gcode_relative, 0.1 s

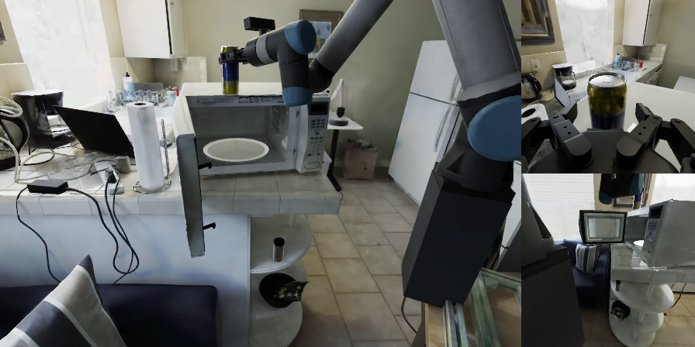R 694 -44 998, 88 -41 -22, -42 -91 0, 85. Camera 251 767 1028, 35 -84 -42, -92 -39 3

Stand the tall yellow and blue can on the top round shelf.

G91 G1 X-0.6 Y0.4 Z0.2 A0.0 B0.0 C0.0 S85.0
